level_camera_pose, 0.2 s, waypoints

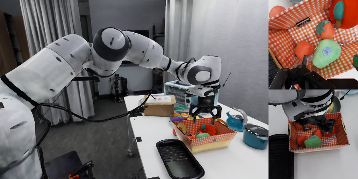R 349 370 629, 0 100 3, 97 1 -25, 83. Camera 508, -1 26 96, 100 4 0
R587593407500600503597501475083

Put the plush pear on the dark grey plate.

R588592406500600500596500473083
